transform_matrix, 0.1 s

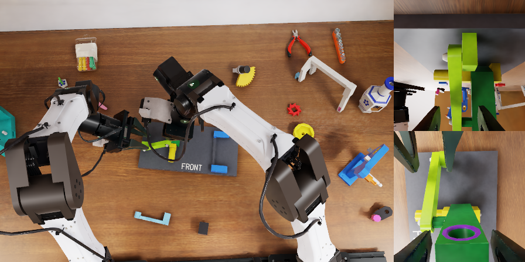R 350 79 116, 3 31 -95, 99 -15 -1, 51. L 331 153 79, -11 -76 -64, 99 -14 -1, 32. Camera 33 35 906, 36 -2 -93, -4 -100 1
right matrix: 0.143 0.989 0.033 0.350 0.940 -0.146 0.307 0.079 0.309 -0.013 -0.951 0.116; gripper: 0.051
left matrix: 0.087 0.990 -0.111 0.331 0.637 -0.141 -0.758 0.153 -0.766 -0.005 -0.643 0.079; gripper: 0.032

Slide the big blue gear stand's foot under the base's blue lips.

right matrix: 0.129 0.990 0.048 0.350 0.933 -0.138 0.332 0.078 0.335 0.002 -0.942 0.137; gripper: 0.052
left gripper: 0.033
